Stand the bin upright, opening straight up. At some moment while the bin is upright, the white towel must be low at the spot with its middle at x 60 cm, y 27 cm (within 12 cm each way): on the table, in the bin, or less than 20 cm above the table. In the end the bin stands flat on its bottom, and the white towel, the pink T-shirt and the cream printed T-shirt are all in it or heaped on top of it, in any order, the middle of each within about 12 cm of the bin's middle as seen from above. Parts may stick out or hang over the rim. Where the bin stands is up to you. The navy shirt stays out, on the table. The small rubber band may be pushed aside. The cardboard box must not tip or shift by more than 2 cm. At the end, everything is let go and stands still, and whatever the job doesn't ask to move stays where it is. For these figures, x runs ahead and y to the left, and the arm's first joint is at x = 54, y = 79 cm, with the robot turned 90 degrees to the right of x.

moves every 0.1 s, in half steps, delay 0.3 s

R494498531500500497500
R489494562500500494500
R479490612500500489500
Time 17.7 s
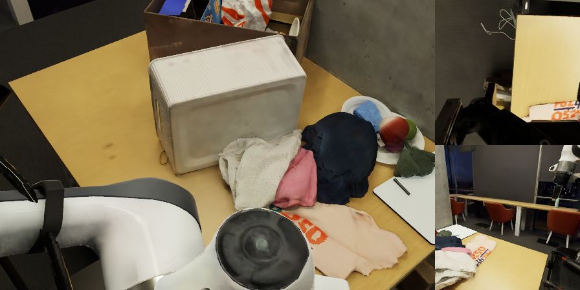C546 R516661306511598513436497577089e400561262

R473486648501502484500
R469484672504502482500
R464484680504502482500
R467484680504502482500
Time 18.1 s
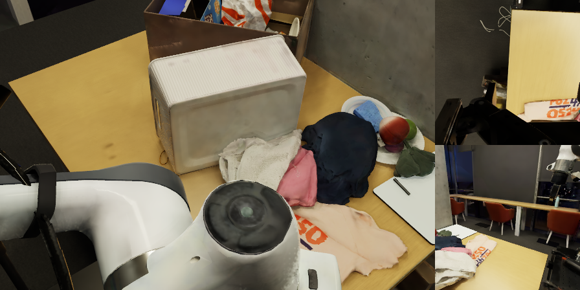C546 R515660315514598512435499576089e400561263

R471486678504504482500
R477482678503504480500
R484480680501502482500
R487480682501502482500
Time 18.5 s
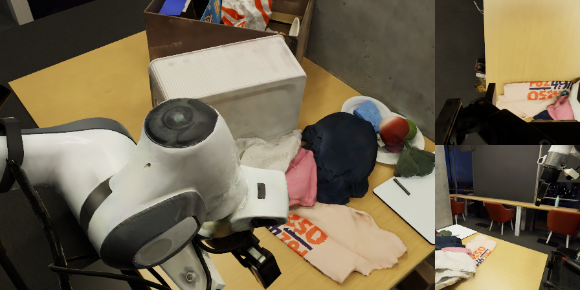C546 R508658342523596514435505576089e400560267

R488480687501502482500
R488482689501502482500
R488482692501502482500
R490482694503502483500
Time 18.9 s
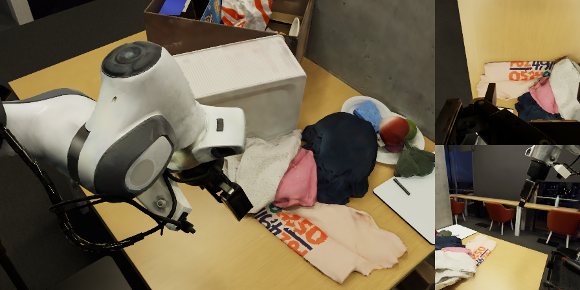C546 R502655367532594514435511576089e404560275

R490482694503502483500
R490484691501504484500
R487488691500506486500
R483492689500506486500
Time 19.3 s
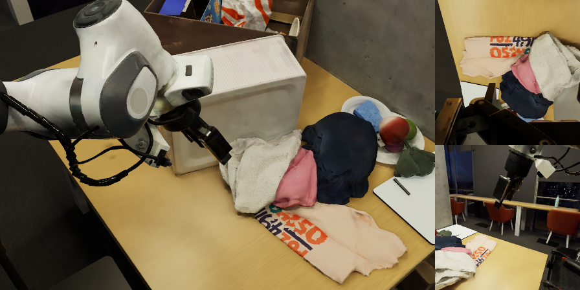C546 R496652394541590516436517575089e413560286

R481498691499506487500
R480506687500506489500
R478510682500506489500
R478516674500506489500
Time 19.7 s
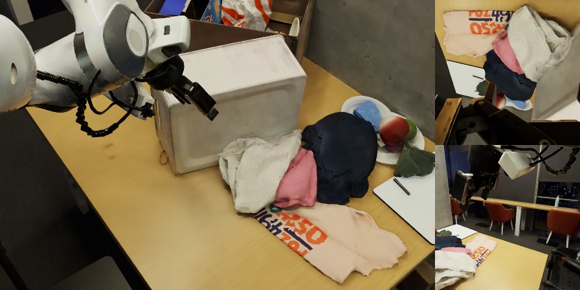C546 R491651420549586516438521575089e425564300

R480520667500506489500
R480520661500506489500
R480520658500506489500
R480518650500506492500
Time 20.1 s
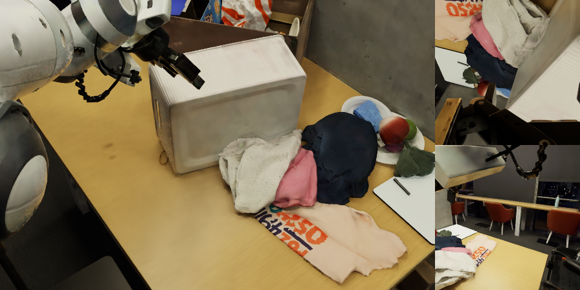C546 R484652444554583516439525575089e434574317

R481518643500506492500
R490512620500506492500
R496510600500504492500
R507502566499502493500
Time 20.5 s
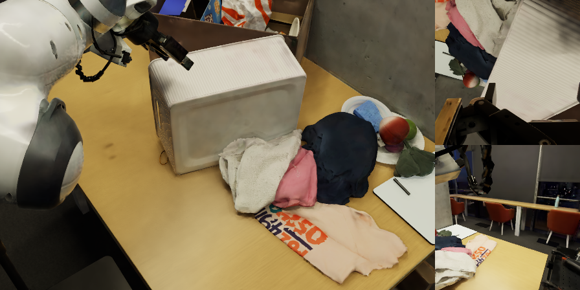C546 R478656465557581516440527575089e434589335

R513494541499502493500
R517488520
R517484509
R514482503
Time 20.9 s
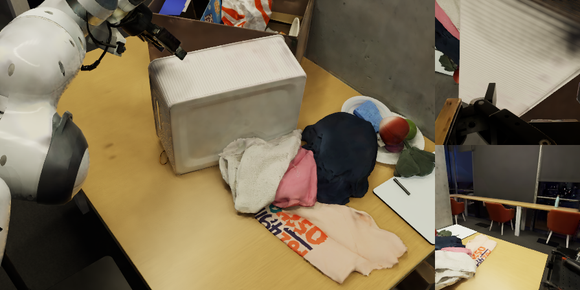C546 R475660478558580516442527576089e430605347

R510482501
R507486501
R503492503
hold
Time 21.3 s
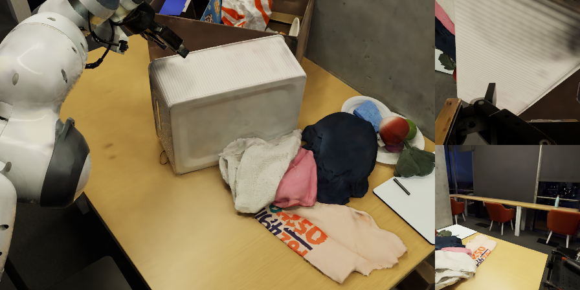C546 R476659480559579516442528577089e429609349

hold
hold
hold
hold
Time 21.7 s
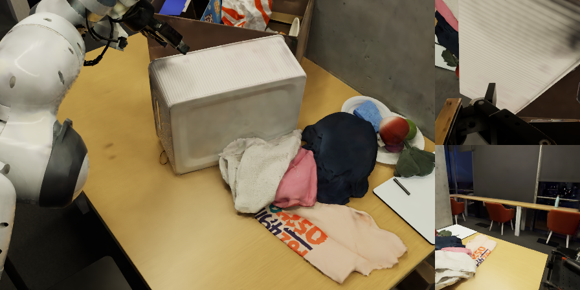C546 R477658480561578515443530577089e428611350

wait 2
R504520507500498503500
R508540517
R516560524500496503500
R521574530
R527568518
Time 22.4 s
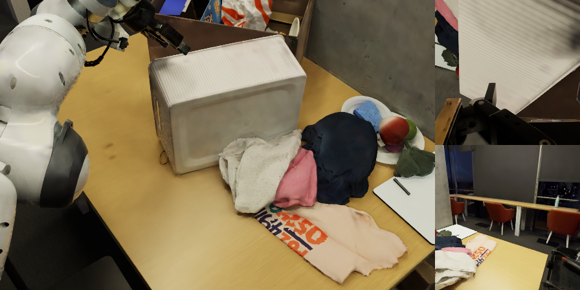C546 R477659480561578515443530576089e428612351

R530556510504500501500
R531532480501506501489e524472484
R534514458501510501489
R535496439501514501484
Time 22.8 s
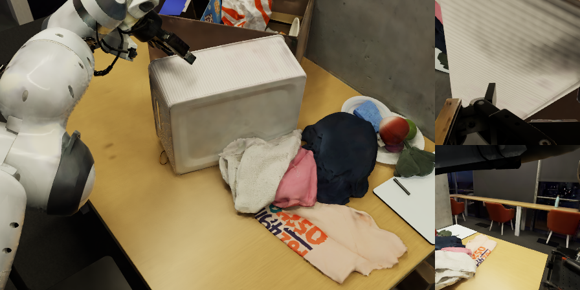C546 R480667482561578514442531576089e429618352

R535480425500516500493
R534474415497518497484
R533476408494518497490
R530480402489520494481
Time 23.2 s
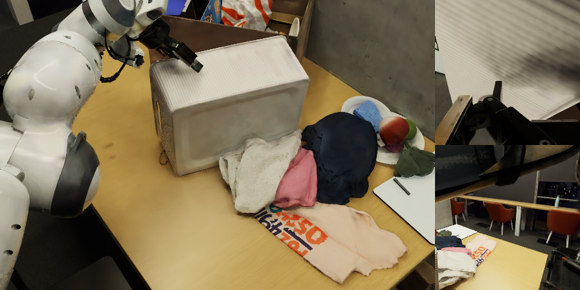C546 R485669478561578512445532578073e431616351

R528486398486522494489
R524490402482522493482
R520494410479520490490
R517496418477518489483
